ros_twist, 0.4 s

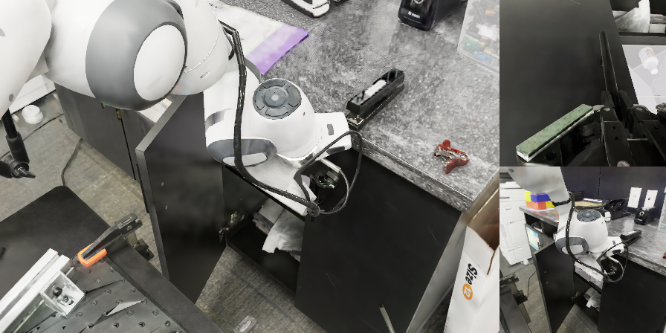R 729 56 234, 43 4 -90, -8 100 0, 13. Camera 122 -360 1052, 48 48 -73, 71 -70 0

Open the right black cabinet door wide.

twist: {linear: {x: -0.069, y: -0.017, z: 0.000}, angular: {x: 0.01, y: 0.04, z: 0.16}}
gripper: {position: 0.000}
